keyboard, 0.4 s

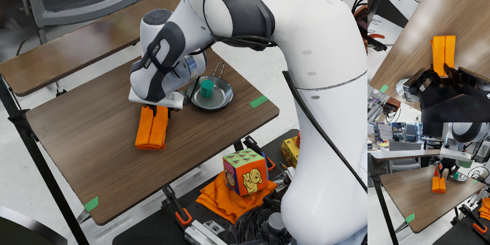R -61 1028 864, 0 100 2, -99 -1 17, 37. Camera 1089, 0 78 63, 100 0 0

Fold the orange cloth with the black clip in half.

> d3 r49 z5
